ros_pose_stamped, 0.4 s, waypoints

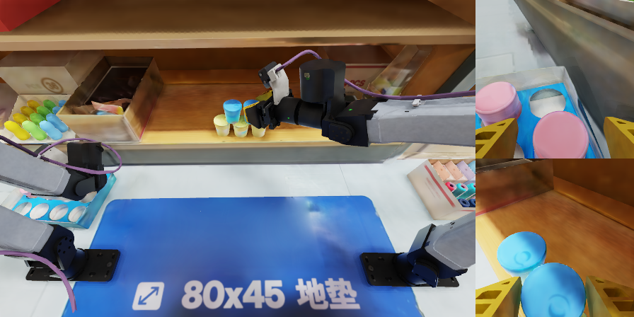R 339 -36 229, 60 74 -32, 78 -63 0, 47. L 237 541 64, 31 91 -26, 95 -32 1, 66. Camera -82 -3 555, 60 2 -80, 1 -100 -1
right_pose: {position: {x: 0.3392, y: -0.0356, z: 0.2286}, orientation: {x: -0.732, y: -0.351, z: -0.527, w: 0.250}}
right_gripper: {position: 0.0471}
left_pose: {position: {x: 0.2372, y: 0.5409, z: 0.0638}, orientation: {x: -0.645, y: -0.464, z: -0.496, w: 0.351}}
left_gripper: {position: 0.0659}

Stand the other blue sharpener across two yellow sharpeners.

right_pose: {position: {x: 0.3381, y: -0.0359, z: 0.2252}, orientation: {x: -0.732, y: -0.355, z: -0.525, w: 0.248}}
right_gripper: {position: 0.0716}
left_pose: {position: {x: 0.2376, y: 0.5410, z: 0.0644}, orientation: {x: -0.644, y: -0.464, z: -0.497, w: 0.351}}
left_gripper: {position: 0.0226}
